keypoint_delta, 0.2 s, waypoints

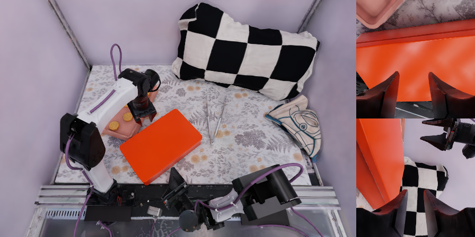R -35 727 192, -59 7 81, -6 -100 4, 26. L -154 709 409, -15 98 13, 87 7 49, 40. Camera 857, -2 86 51, 100 2 0

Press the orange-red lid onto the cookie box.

R500500500500505500500495500 L502536496514493522505501519
